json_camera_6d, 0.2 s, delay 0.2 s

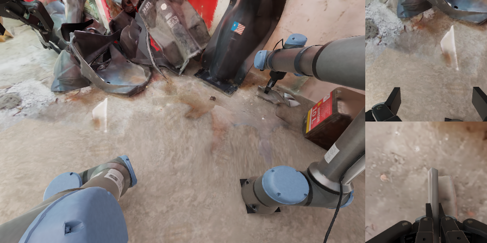R 499 -180 955, 0 57 82, 61 -65 45, 7. L -406 -221 420, -31 31 90, 95 4 31, 87. Camera 749, 3 -56 -83
{"right": {"position": [0.499, -0.180, 0.955], "rotation": [-0.791, -0.502, 0.349, 0.611, -0.648, 0.455], "gripper": 0.007}, "left": {"position": [-0.406, -0.221, 0.420], "rotation": [-0.058, -0.949, 0.311, 0.950, 0.043, 0.309], "gripper": 0.087}}

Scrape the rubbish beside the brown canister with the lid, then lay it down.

{"right": {"position": [0.517, -0.196, 0.968], "rotation": [-0.810, -0.477, 0.341, 0.586, -0.673, 0.451], "gripper": 0.000}, "left": {"position": [-0.406, -0.221, 0.420], "rotation": [-0.058, -0.949, 0.310, 0.950, 0.043, 0.310], "gripper": 0.088}}
